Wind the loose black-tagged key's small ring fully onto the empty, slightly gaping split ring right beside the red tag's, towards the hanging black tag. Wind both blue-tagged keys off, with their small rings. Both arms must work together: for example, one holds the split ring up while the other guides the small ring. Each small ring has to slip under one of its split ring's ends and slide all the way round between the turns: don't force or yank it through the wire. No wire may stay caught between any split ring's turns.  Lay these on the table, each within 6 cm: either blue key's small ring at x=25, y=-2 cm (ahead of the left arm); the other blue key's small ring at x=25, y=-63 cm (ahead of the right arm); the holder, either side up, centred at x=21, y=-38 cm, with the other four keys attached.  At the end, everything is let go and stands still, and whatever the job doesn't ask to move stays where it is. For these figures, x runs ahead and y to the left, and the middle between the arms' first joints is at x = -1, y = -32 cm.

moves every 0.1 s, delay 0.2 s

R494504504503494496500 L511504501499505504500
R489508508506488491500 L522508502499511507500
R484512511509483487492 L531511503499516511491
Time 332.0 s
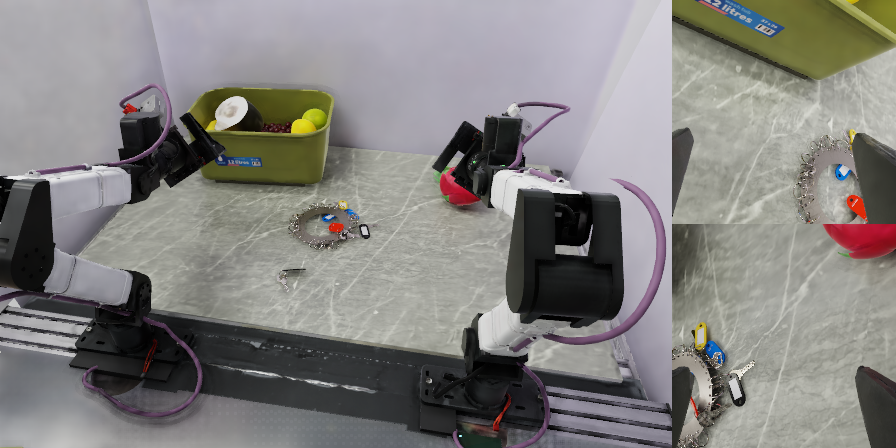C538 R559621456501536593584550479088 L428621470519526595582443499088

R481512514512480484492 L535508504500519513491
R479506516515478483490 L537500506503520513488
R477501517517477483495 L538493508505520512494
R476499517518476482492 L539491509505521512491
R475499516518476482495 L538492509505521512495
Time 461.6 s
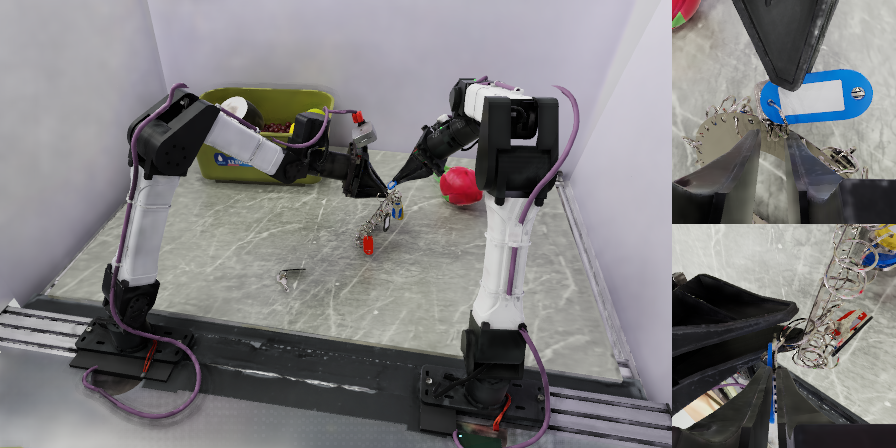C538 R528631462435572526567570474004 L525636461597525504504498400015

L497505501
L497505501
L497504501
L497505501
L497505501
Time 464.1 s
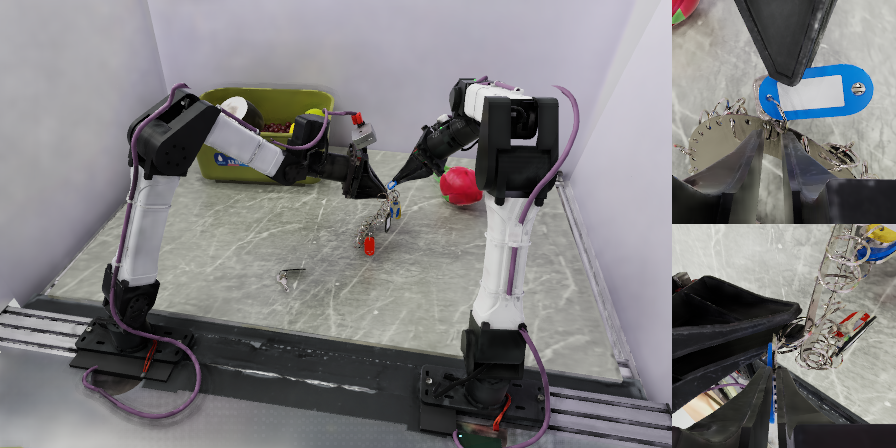C538 R528631462435572526567570474004 L525637461597525504505498400012

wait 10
L501500499500501500495
L501500499500501500495
hold
hold
hold
hold
L500500500500500500504
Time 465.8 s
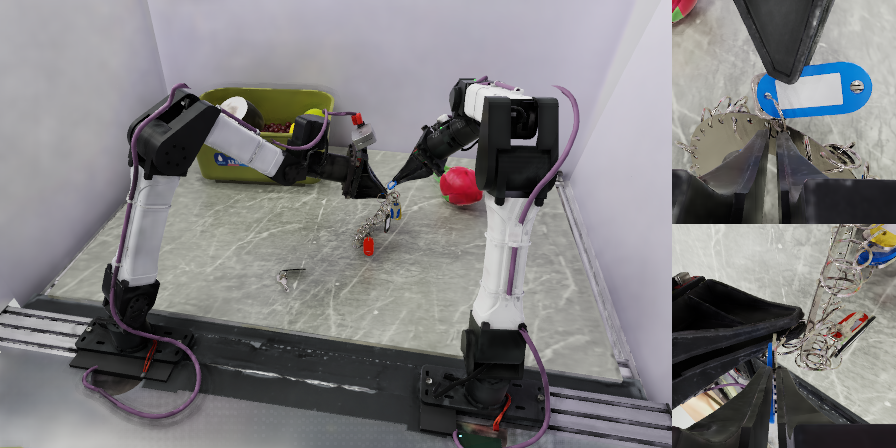C538 R528631462435572526567570474004 L525637460597525504505497400006

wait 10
R502500501501501503497 L500500501500500498500
R504500501502501505497 L500500501500501497500
R506500501503502507497 L501500501500501496500
R508500501504502507497 L501500500501502494500
R509500502505503508497 L501499501501503492500
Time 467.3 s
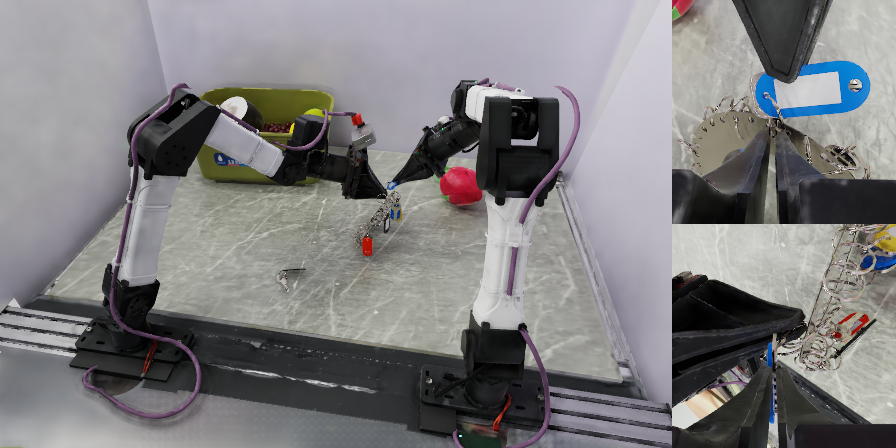C538 R528631462433569526564572473004 L525637460597525503504497400005

R510499503507503508497 L501499502502504491500
R511499505508504509497 L500498504502504490504
R511498506508504509497 L499497505502504490500
R510499507510504510497 L498496506502504489500
R511500507511505511497 L497496506502504489500
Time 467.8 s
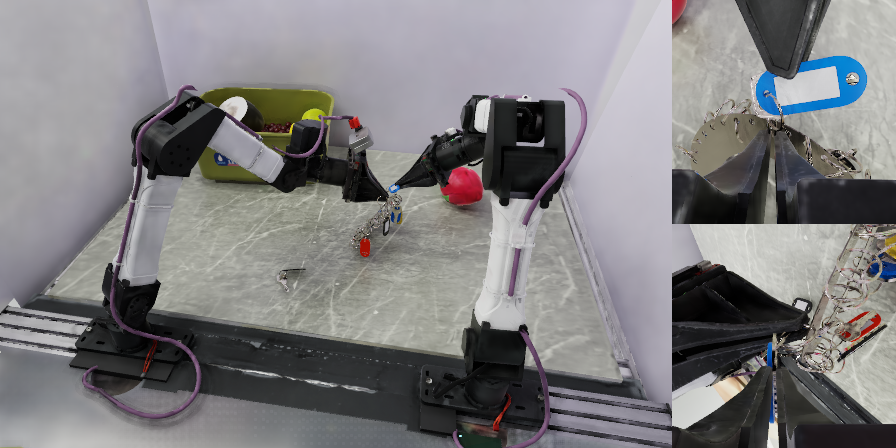C538 R529633461423557528550582473004 L525638459598519500501496400004

R511501507512505511497 L496496506502503489500
R511501508512505511497 L496495506502503489500
R511499510511504506497 L495494508502501491500
R510498511509504502497 L496493508502501493500
R510497511508504498497 L496492508503500495500
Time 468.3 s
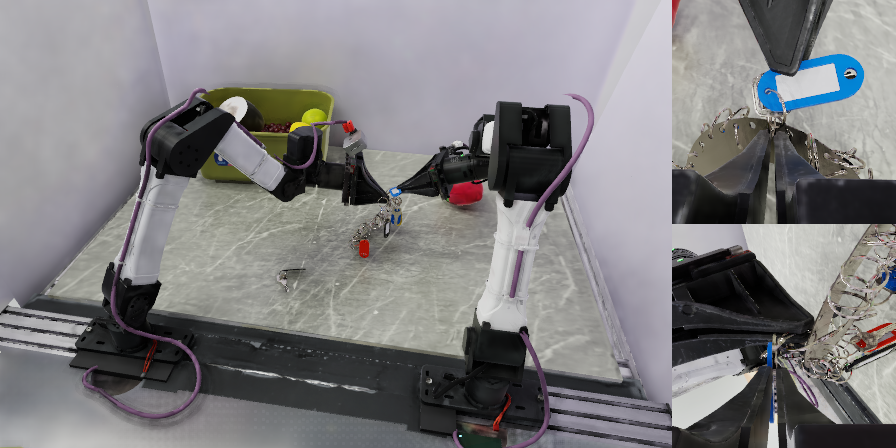C538 R530634460414539534533592477004 L525639458599510495495494400004

R510498509506504497497 L496494507502500496500
R510500508505504496497 L497496505502500497500
R510501507504504495497 L497497505502500497500
R510502507503504495497 L498498504
R510503506503504495497 L498499503
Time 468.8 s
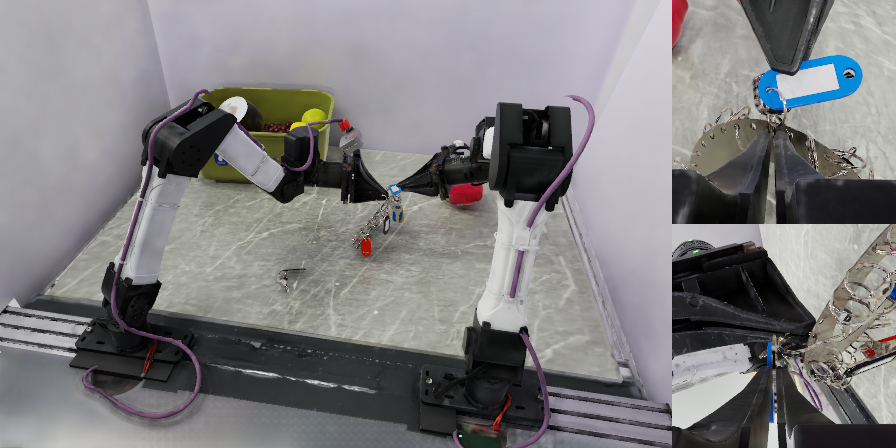C538 R530633461413536535530593480004 L525637460600507495496496400004

R509503505502504496497 L498500502
R507504504501503496497 L498501502
R505504503500502497497 L498502502
R504504503500502497497 L498502501
R503504502 L499502501
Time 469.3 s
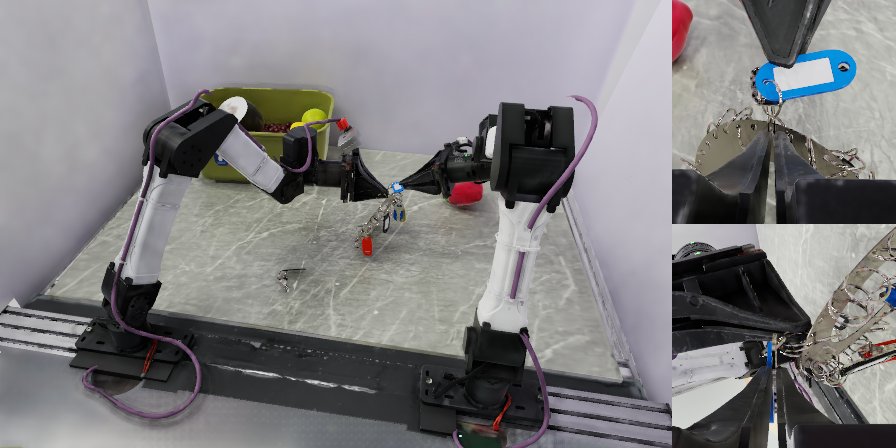C538 R531632462415536538532593483004 L525637460600505495495498400004

R501503502 L499502501
L500502499
R489495495500495504497 L503503497499500501504
R484492492500493506497 L505504494
R483491492500493507497 L505503495
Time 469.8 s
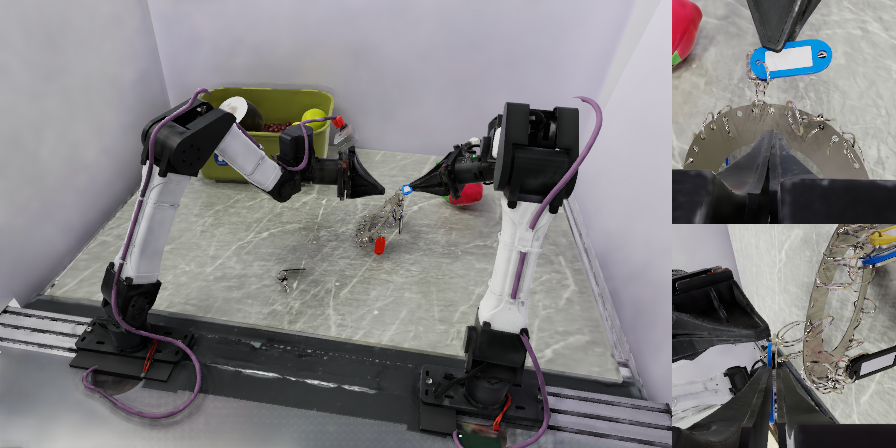C538 R537635465421543545538590479004 L523636462600505496496498400000

R485491492499494507497 L503503496
R490492493499495506497 L502503498
R495494495499497505497 L502503498
R498496497499498504497 L502503499
R499497498 L501503500
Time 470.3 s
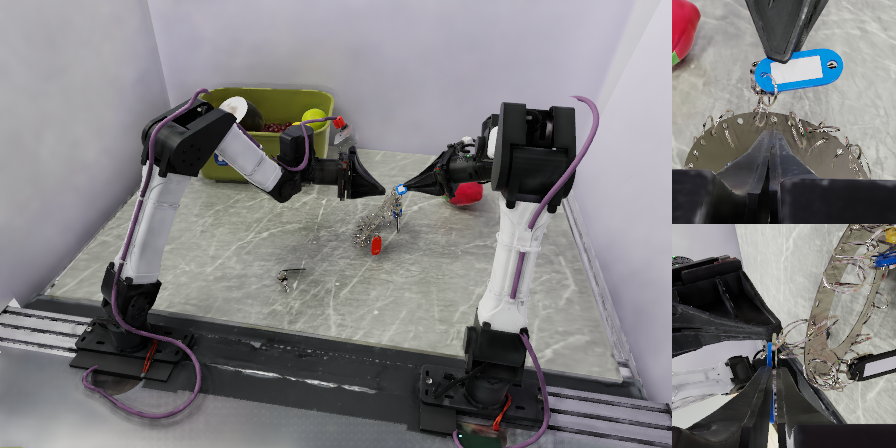C538 R533634464418540541536592482004 L524636461600505495495498400000

L500503500
L500503501
R501501501 L500502501
R502501502
R502501502
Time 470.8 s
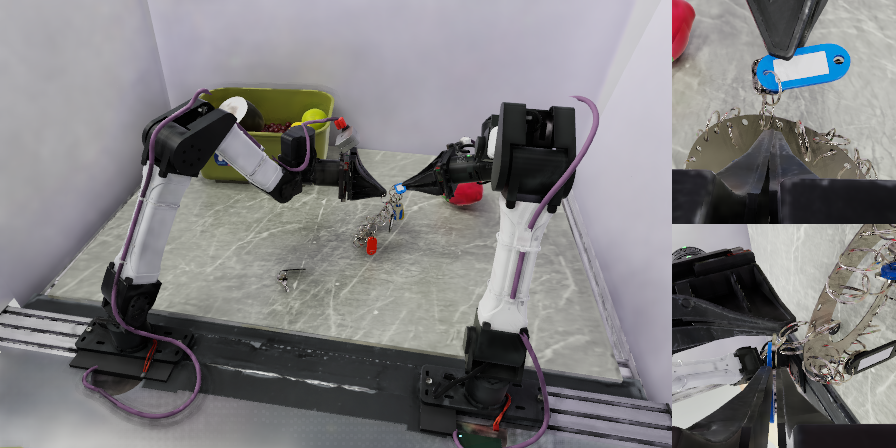C538 R533633463416538539533593482003 L524637461600505495495498400000

R502501502
R502501502
R501501502
R501501501
hold
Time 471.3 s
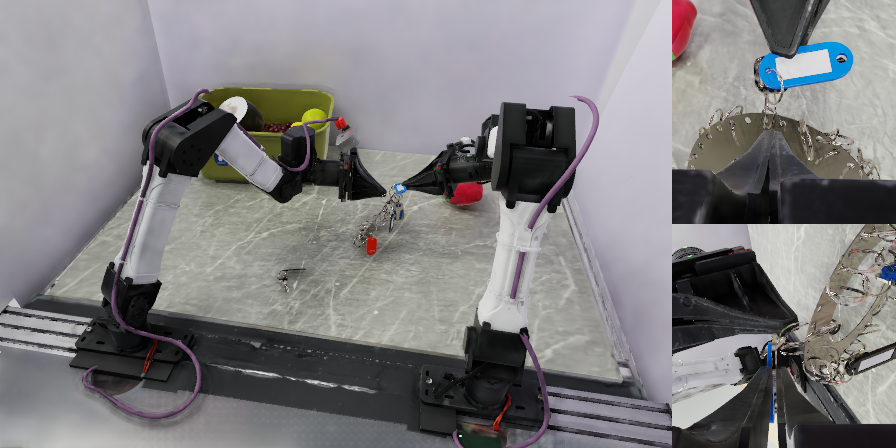C538 R533633463416538539533593482004 L524637461600505495495497400000

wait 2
R501501501498501500497 L499500500500500500514
R502500500497502501497 L498500500500500500510
R503500500495503501497 L501502502500503503512
R503500500494503502497 L503502504500505505500
R503500499494503502497 L505500505501506505500
R503500500495503502497 L506497505503505503500
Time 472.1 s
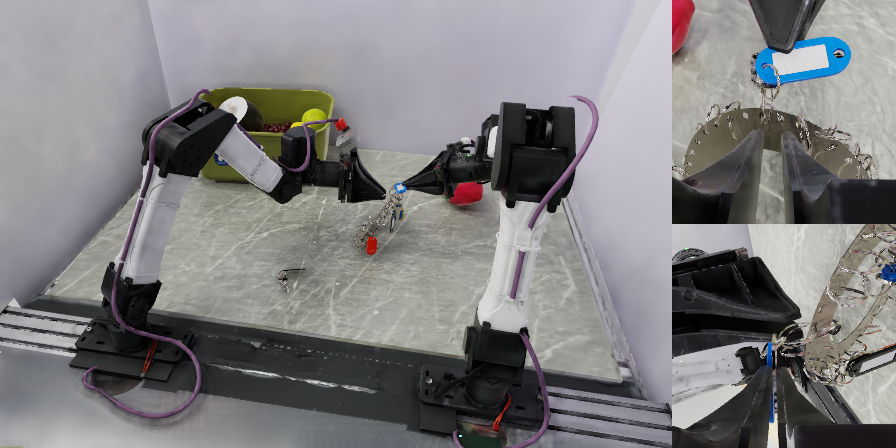C538 R533633463416538539533592481004 L524638461600507495495496400013

R503500500496502501497 L505498502503504501500
R503500500497502501497 L505500500503504500500
R502500500 L506498501503503499500
R502500500 L508495502504503499500
L510492501504503498500
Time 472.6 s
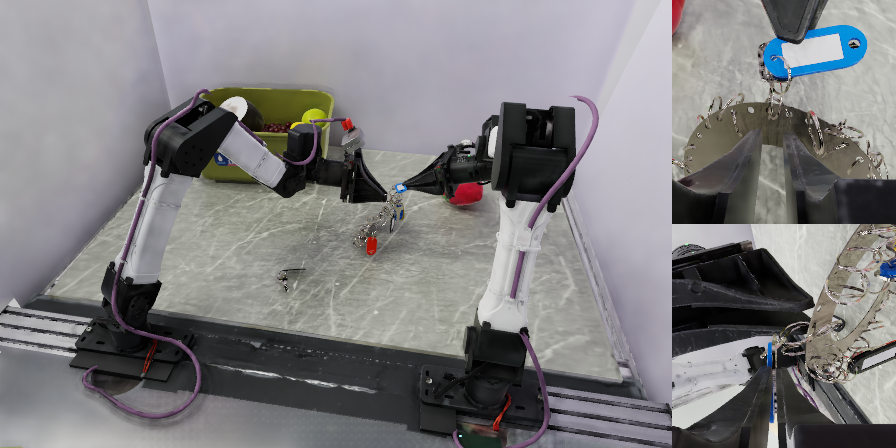C538 R533633463416538539532592477004 L525640462599512493494493400014

L509490501504503498500
L507490502504503498500
L505491503504502498500
L504491503504502498500
L504492503504502498500
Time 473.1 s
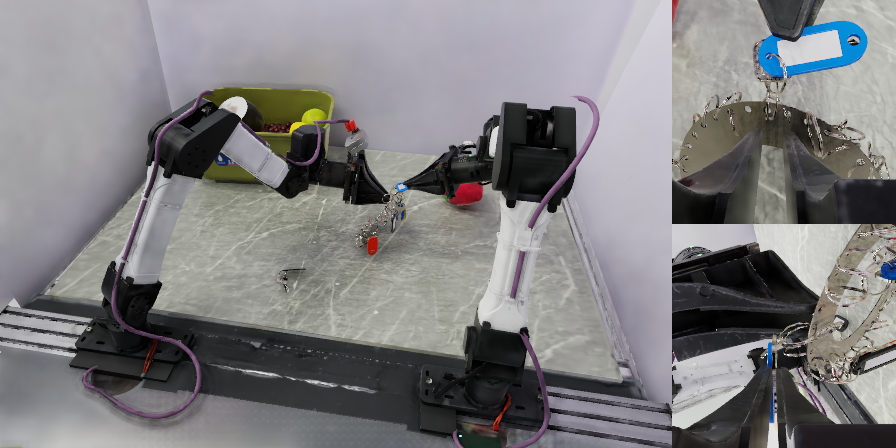C538 R534633463416538539531592475004 L526640461599513492493493400014

L504492503504502498500
L503492502504502498500
L502495500502502498500
L500498499
hold
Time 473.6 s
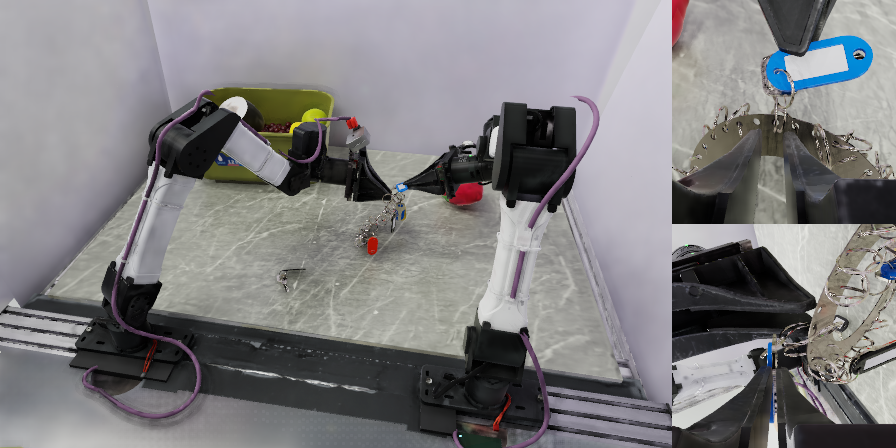C538 R534633463416538539531592475004 L527639462599511492492496400014

hold
L500497501
L500497501
L500497501
L500497501
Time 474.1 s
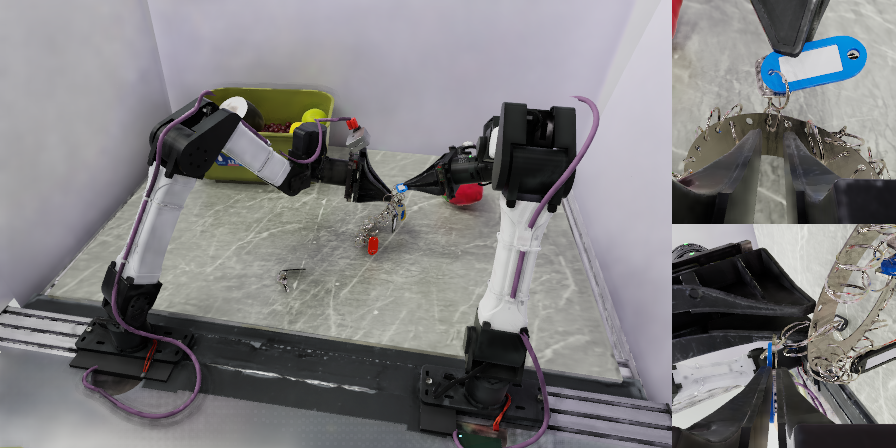C538 R534633463416538539531592475004 L527639462599511490490496401014

L500498501
hold
hold
hold
hold
hold
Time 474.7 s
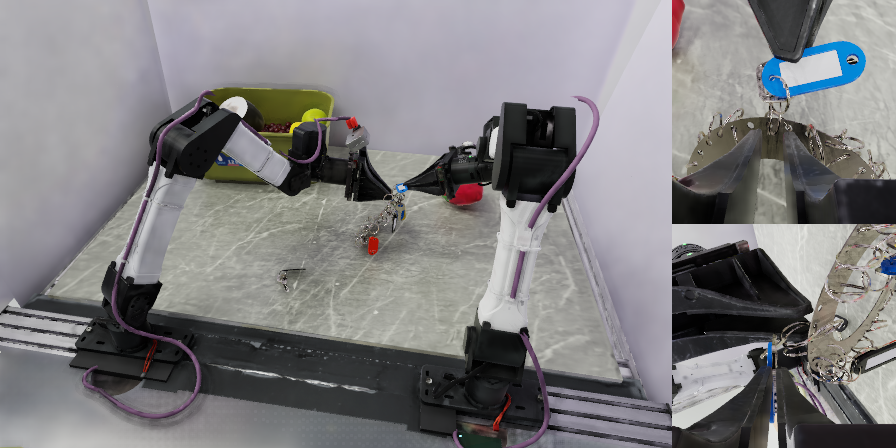C538 R534633463416538539531592475004 L527639462599510490490497401014

L501500500499500497500
L501500500499501494500
L502501499499502491500
L501503498498502490500
L501501497498503489500
L500500497498503489500
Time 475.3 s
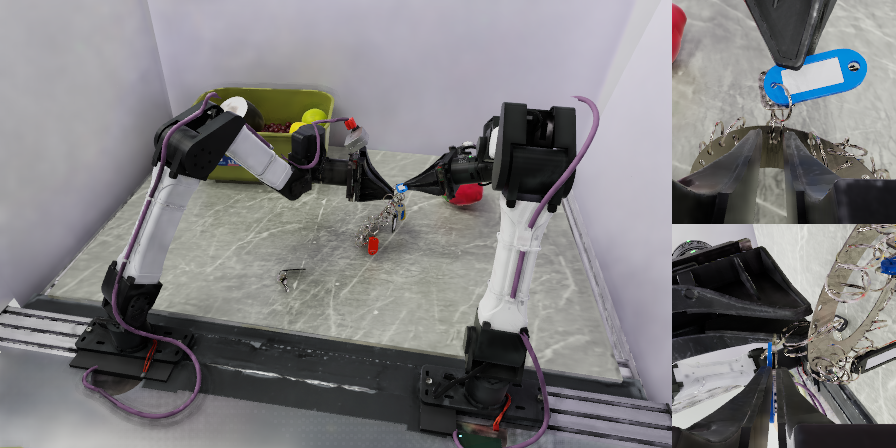C538 R534633463416539539531592475004 L528638462599505489489498401014

L498500497498502492500
L498500498498501495500
L497499499
L497500500
L497502501
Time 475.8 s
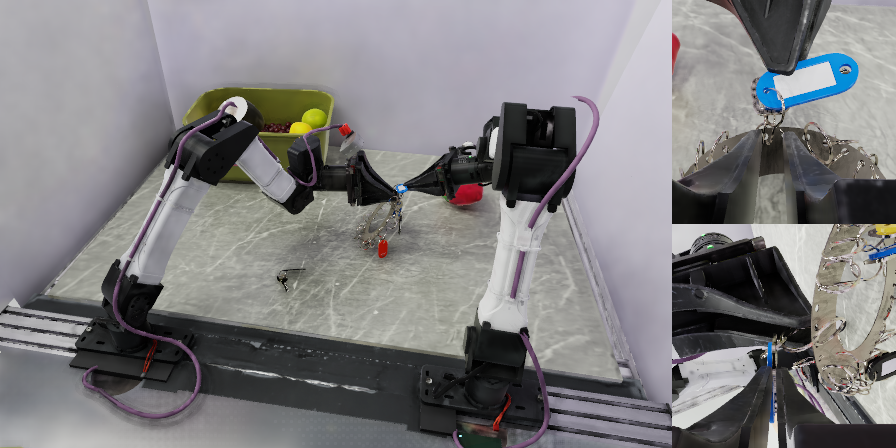C538 R534634463417539539531592475004 L529638461599494487486498401014

L497504501
L497505501
L497505501
L497505501
L498506501
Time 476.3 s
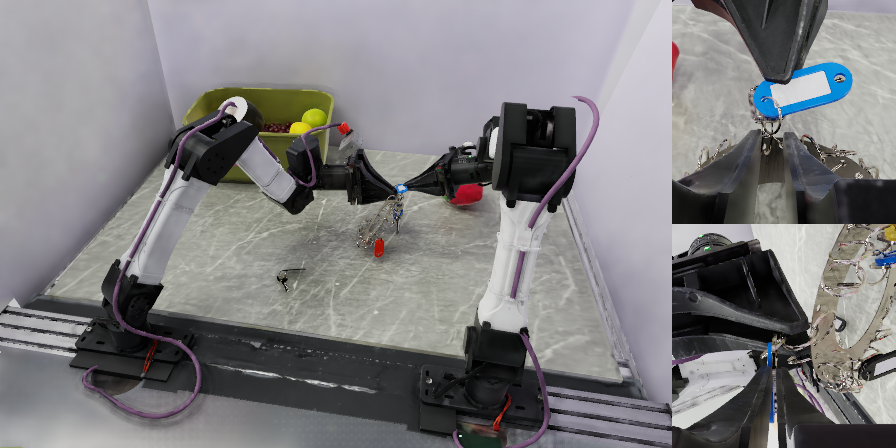C538 R534634463417539539531592475004 L529637461599492486486498401014

L498505501
L499503501
L499502500
L500502500
hold
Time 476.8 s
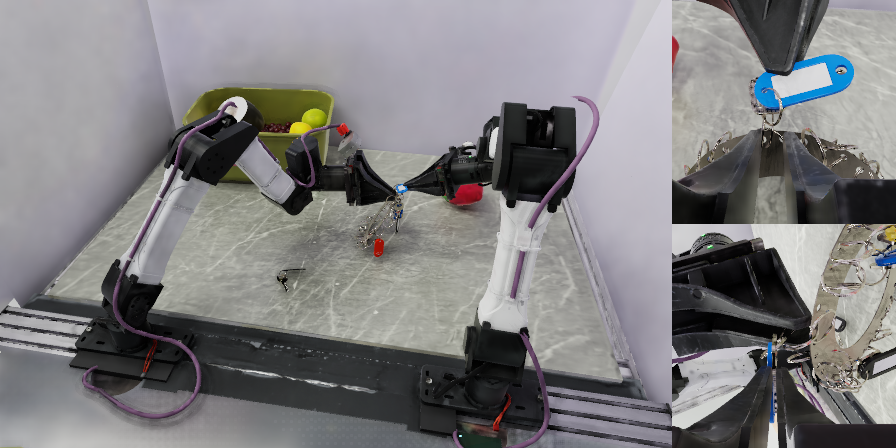C538 R534634463417539539531592475004 L529638461599493487486497401014

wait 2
L501501501
L501502501
L501502502
L501502503
L501500503
L501498502
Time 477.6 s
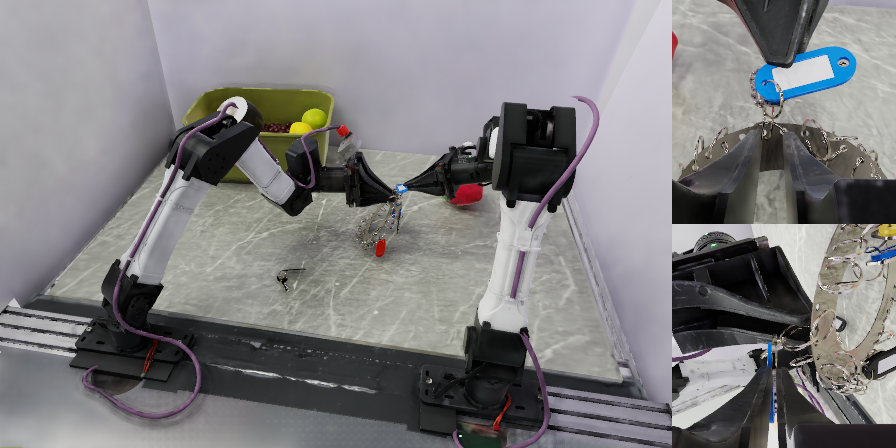C538 R534634463417539539531592475004 L528639461599493487487496401014

L502497502
L502496502
L502496501
L502496501
L502496501
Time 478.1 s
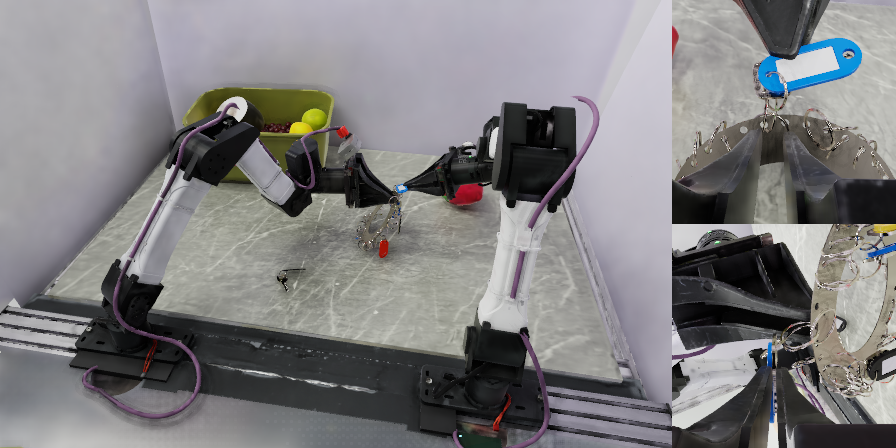C538 R534634463417539539531592475004 L528640462599494487487496401014

L502496501
L501497501
hold
hold
hold
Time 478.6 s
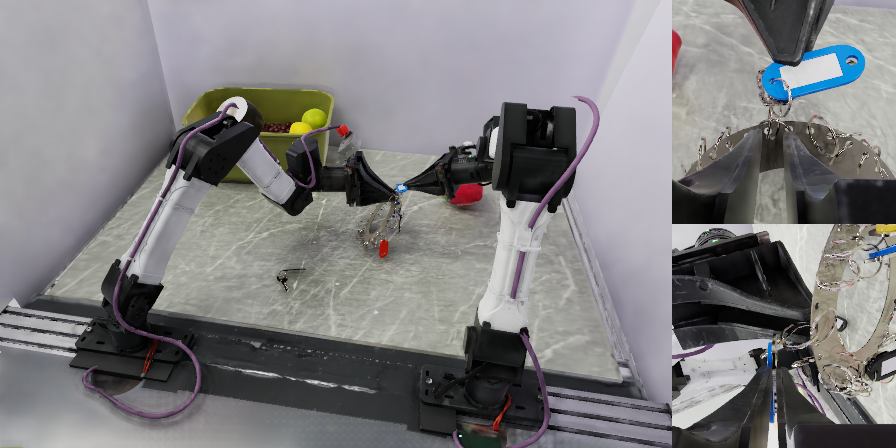C538 R534633463416539539531592475004 L529639462599493487487497401014

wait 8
L500499500
L500499500500500500495
L500499500500500500495
hold
hold
hold
hold
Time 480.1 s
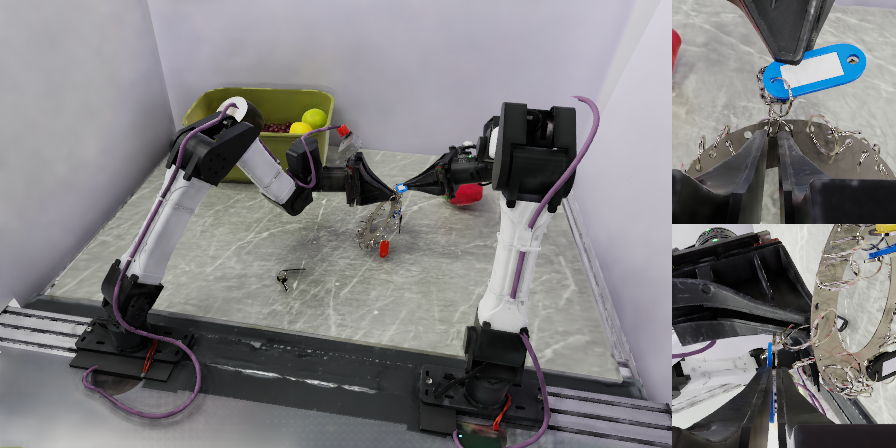C538 R534633463416538539531592475004 L529639462599493487487497401007

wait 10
L500499500500500500493
L500499500500500500493
hold
hold
hold
hold
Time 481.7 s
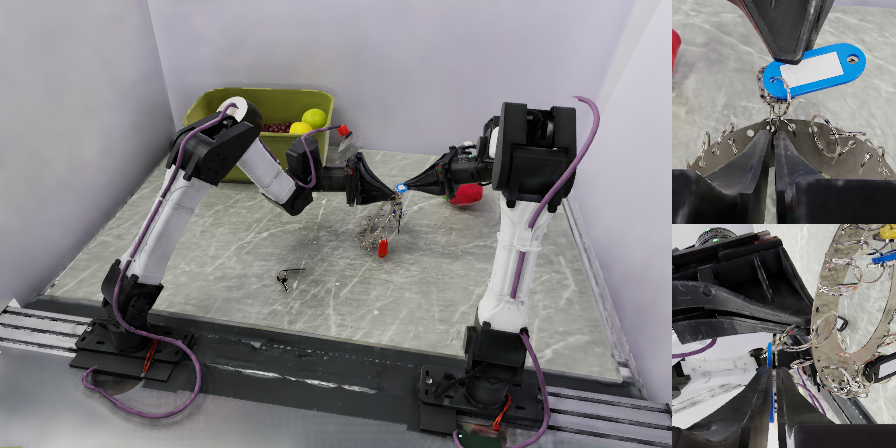C538 R534633463416538539531592475004 L529639462599493487487497401004

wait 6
R502500500500500501497
R504500500500500502497
R505501500500500503497
R507501499500500504497
R508502499500501506497
R509504499500501507497
R510506499501501508497
R511509498500501509497 L499502499
R512510498500501510497 L499502500
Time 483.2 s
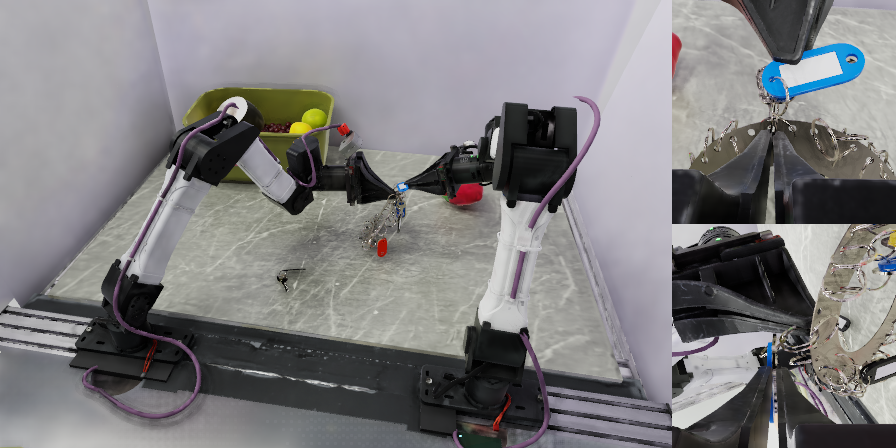C538 R534633463416537540529593476004 L529639462599493487486497401003

R512512499501501510497 L498502500
R512513499501501509497 L498502501
R512515500501502509497 L498502501
R512514500500502507497 L498502501
R512513500499503505497 L498502501
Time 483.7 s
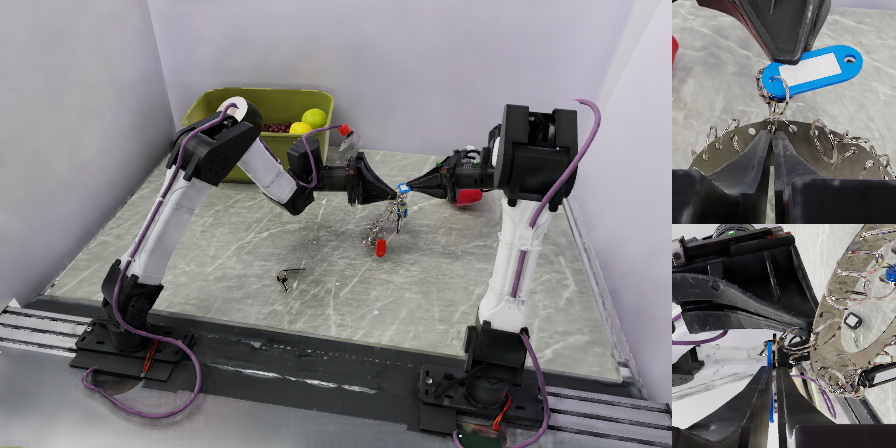C538 R535633462412528539521596479004 L529639461599493486486497401003

R511512500498503503497 L498501501
R511512500498503502497 L498501501
R511512500498503501497 L498501501
R511512500498503501497 L498501501
R510512500498503501497 L498501501
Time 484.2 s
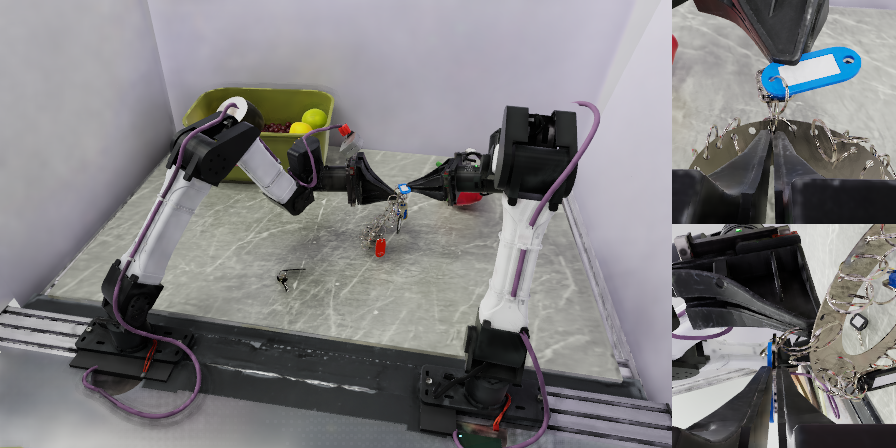C538 R535633462411524539517597481004 L529639461599493486486497401003

R508510500498503500497
R506507501498502499497 L499499502
R506506502498502499497 L499497502
R506505502498502499497 L499497503
R506505502499502498497 L499497503
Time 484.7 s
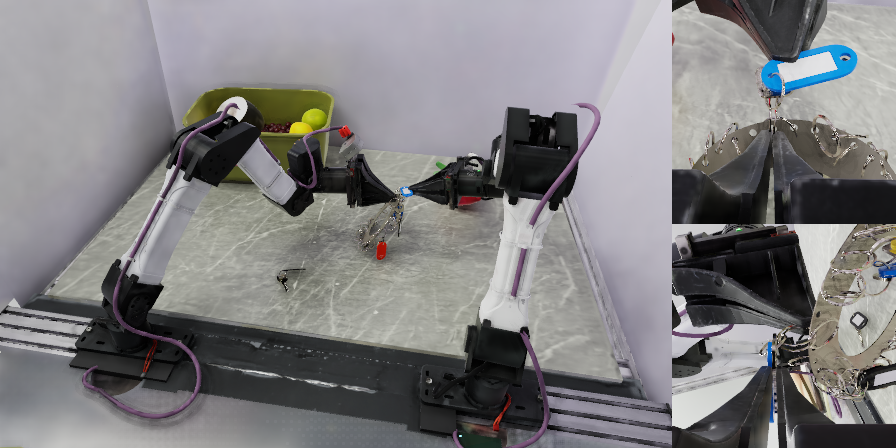C538 R536635462411522539515597480004 L529640461599494486486496401003

R505504502499503498497 L499497503
R505504502499503498497 L499496503
R505504502499502498497 L499496503
R505504502499502498497 L499496503
R505504502499502498497 L499496503
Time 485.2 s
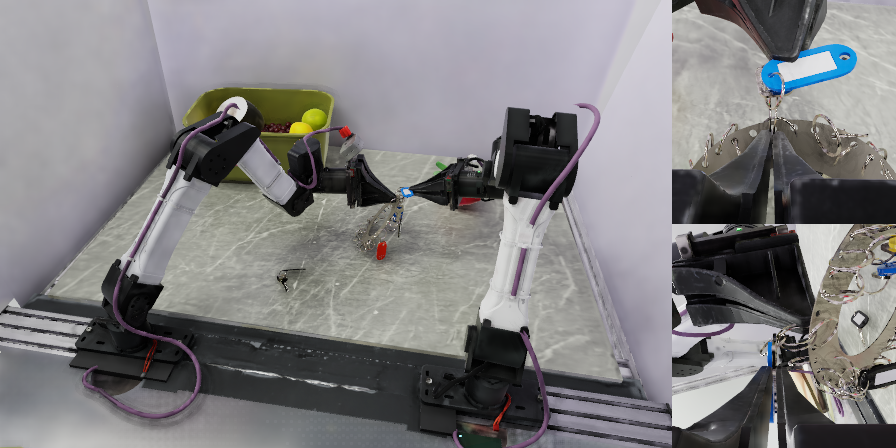C538 R536635462411521539514597479004 L529640461599494486486495401003

R505504502500502498497 L499496503
R505504502499502498497 L499496503
R505504502500502498497 L499496503
R505504502500502498497 L499496503
R505504502500502498497 L499496503
R502501502500503499497 L499496503
R499498503501503500497 L499496503
R500498503501503500497 L499496503
R498495503502503501497 L499495503502500498499
R496492503503503501497 L500494503503500498499
R495491503503503501497 L500494503503500498499
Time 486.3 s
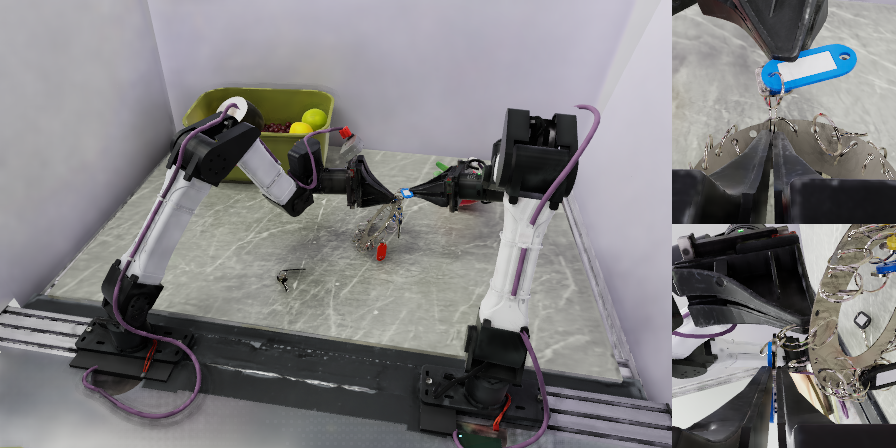C538 R536636462411520540512597478004 L529641461599495486486494401003

R495490503504503502497 L500494503503500498499
R494490503505504503497 L500494503502500498499
R494490503507504504497 L500494502502500498499
R494489503507504505497 L500494502502500498499
R494489504507503503497 L501494502502499498499
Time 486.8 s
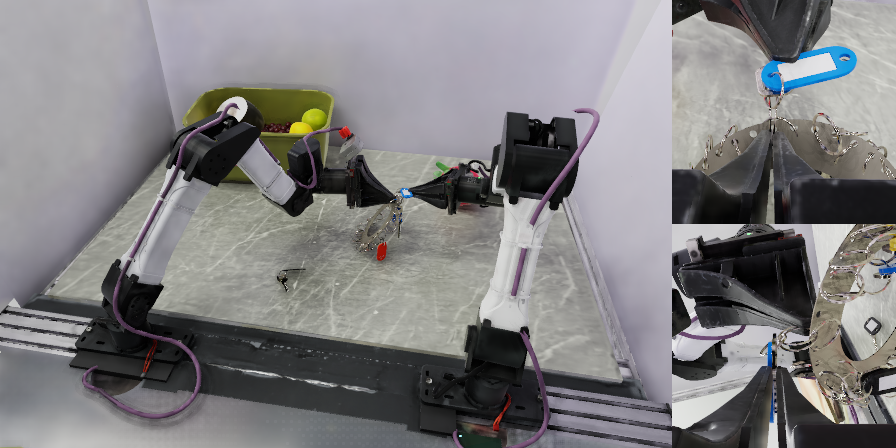C538 R536636462411515543506597478004 L529641461599495486486494401003

R495490505505502502497 L501496502
R495493504504501500497 L501499502500499500514
R495495504 L501501501499499501509
R495497503 L501503500498500501507
R491499501 L504503495
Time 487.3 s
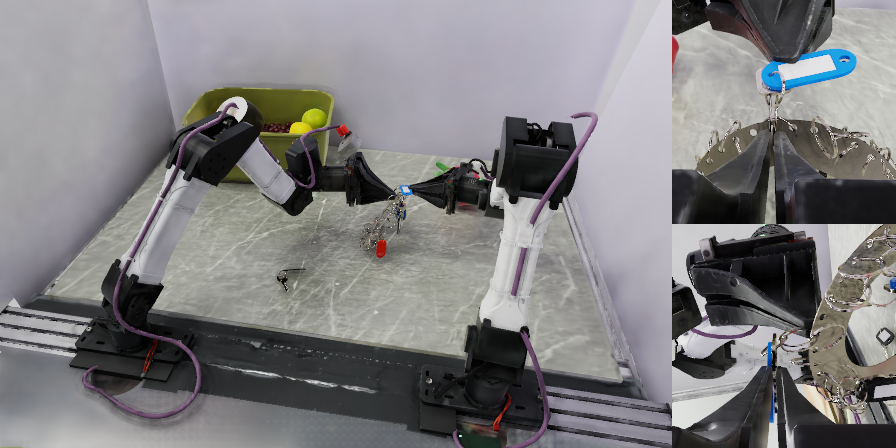C538 R537634462412510547502599483004 L528639462599492486486498401008

R491500501 L507503491
R492501500 L507502492
R493501500 L505502494
R495501499 L505501495
L504501496
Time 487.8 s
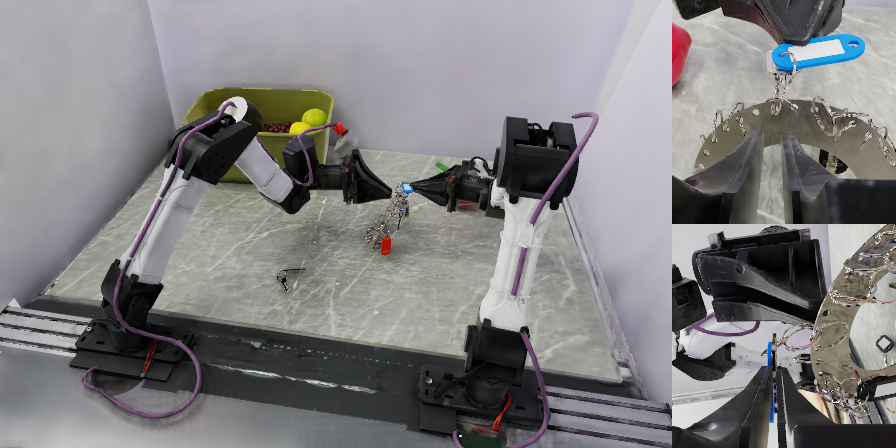C538 R536633463413509548502599485004 L527639464599493488487497401011

R500499499 L502499499
R500498499 L500499501
R500496499 L499498501
R500495499 L499498501
R500495499 L499497501
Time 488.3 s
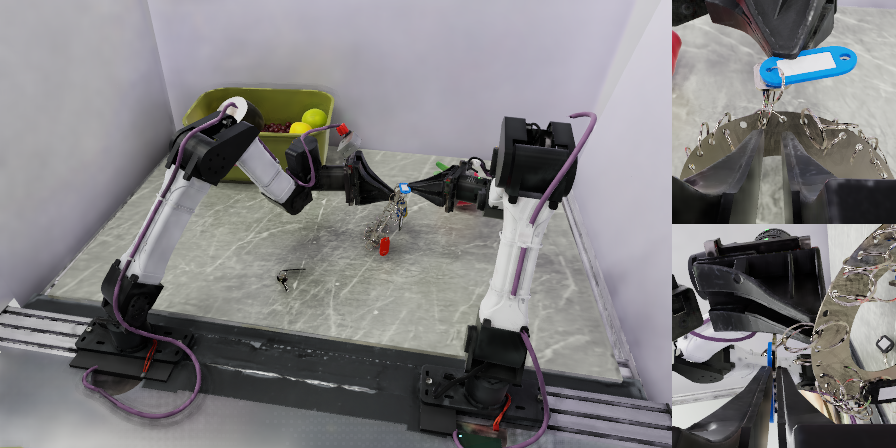C538 R536633463413510548502599484004 L528639462599493486486497401011

R500495499 L499497501
R500495499 L499497501
R500495499 L499497501
R500495500 L499497501
R500495500 L500496501
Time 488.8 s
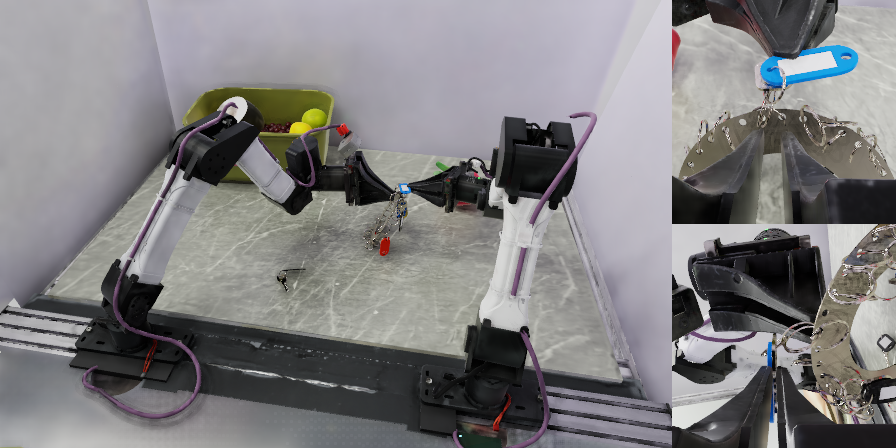C538 R536633463413510548502599483004 L528639462599493486486496401011

R500497500 L500497501
L499497501
L500497501
L500497501
L500497501
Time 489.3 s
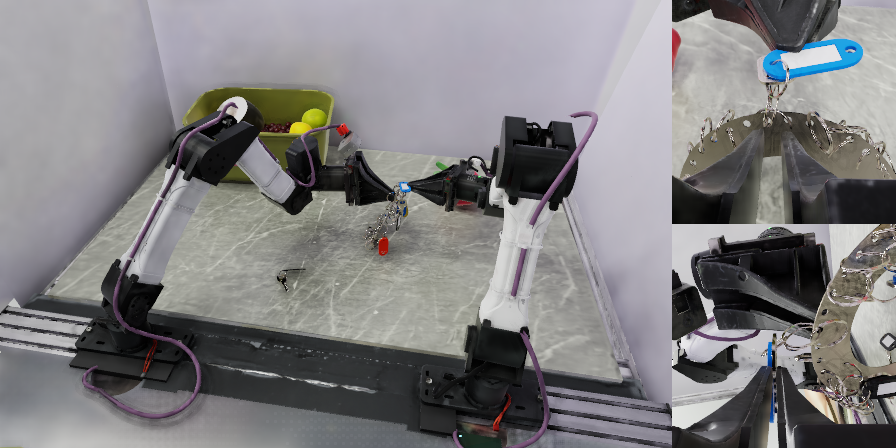C538 R536632463413510548502599483004 L528639462599493487486496401011

L500497501
L500497500
L500497500
L500497500
hold
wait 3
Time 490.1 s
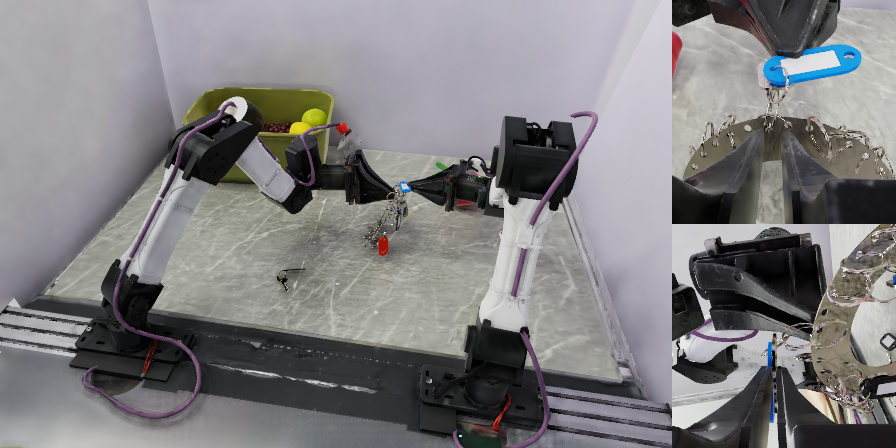C538 R536632463413510548502599483004 L528638462599493487486497401011

hold
L500501501
L501500501
L501499500
L502499499
L502499499
L502499500
L501498500
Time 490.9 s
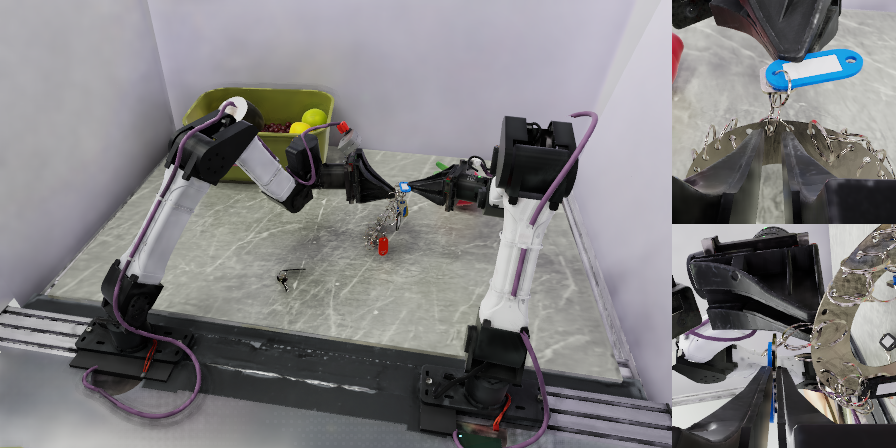C538 R536632463413510548502599483004 L529638463599493487486497401011

hold
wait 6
L502500499
L503499499
L503499499
L502498499
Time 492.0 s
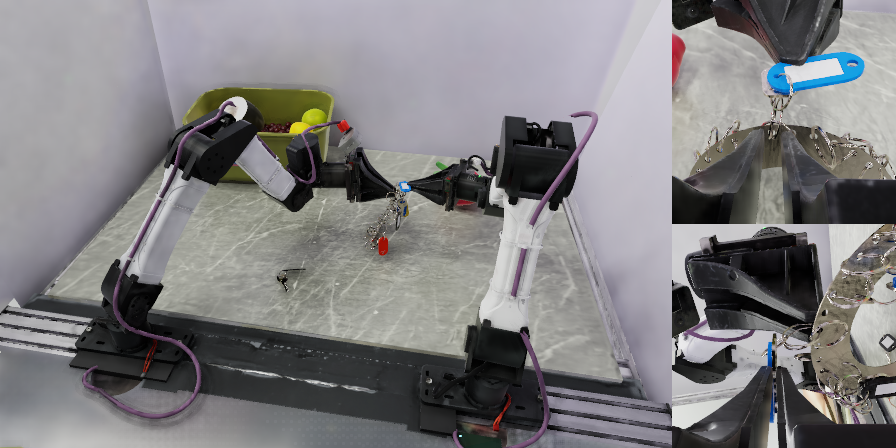C538 R536632463413510548502599484004 L529637463599493487487496401011

hold
hold
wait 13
L500501500500500500495
L500500500500500500495
hold
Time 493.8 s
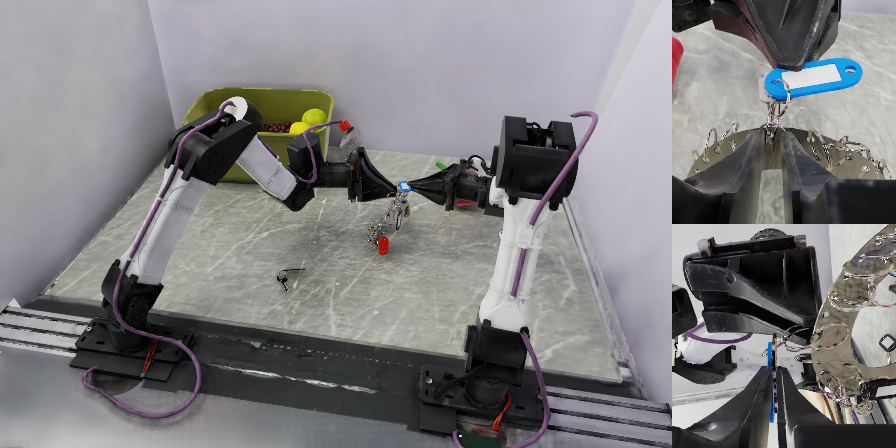C538 R536632463413510548502599484004 L530637463599493487487496401009

hold
hold
hold
L500501500500500500496
hold
hold
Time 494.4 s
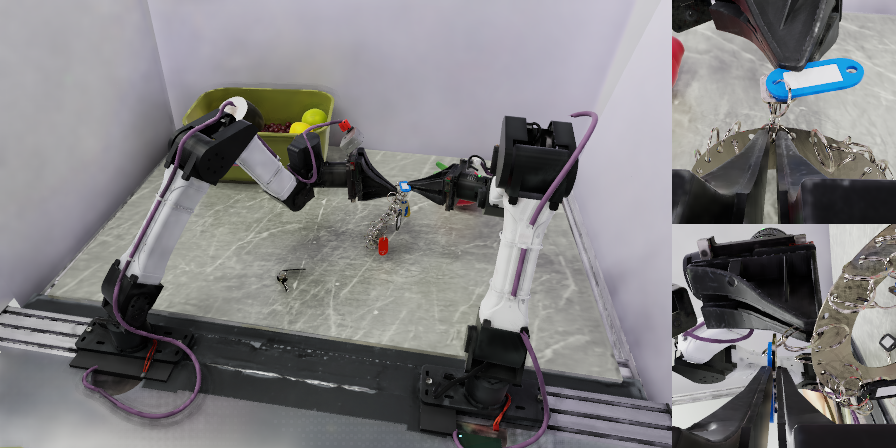C538 R536632463413510548502599484004 L530637463599493487487496401005

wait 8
R502500500
R504499500
R506499500
R508498500
R509499500
R509500499
R511502499
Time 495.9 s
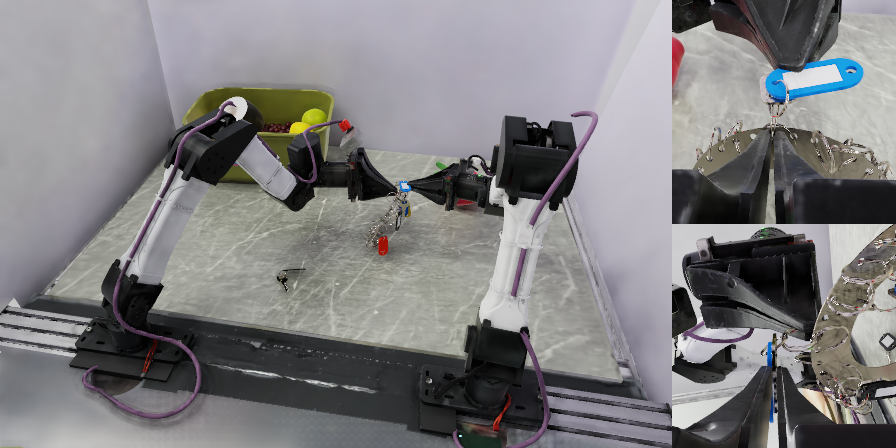C538 R536632463412510547503599484004 L530637463599493487487496401003

R512503499
R512503500 L499501501
R511503501 L498501502
R510503502
R509503502 L499501501
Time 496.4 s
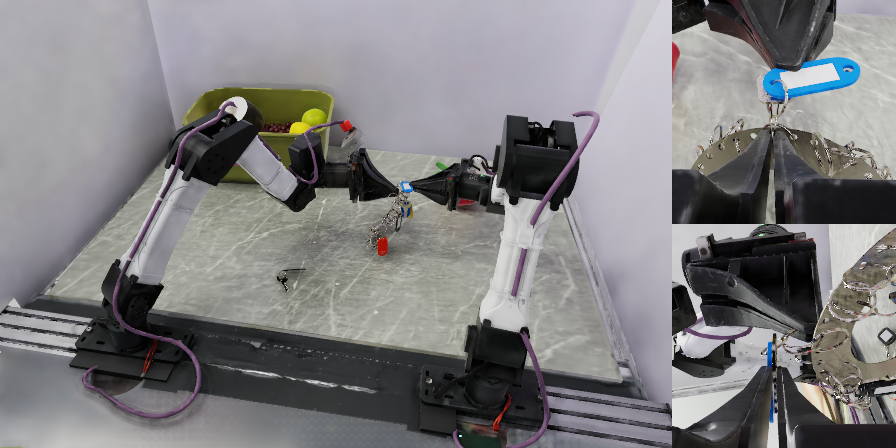C538 R536632462412510546503599485004 L530637462599493486486496401003

R509503502 L499501501
R509503502 L499501501
R508503502 L498501501
R507503503 L498501502
R506503504 L497502503
